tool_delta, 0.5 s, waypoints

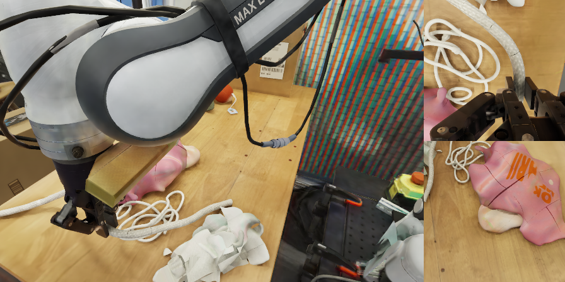R -164 351 248, 0 100 -4, -38 -4 -93, 14. Camera 447, 2 57 82, 100 -4 0

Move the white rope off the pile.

R486500562504499504528
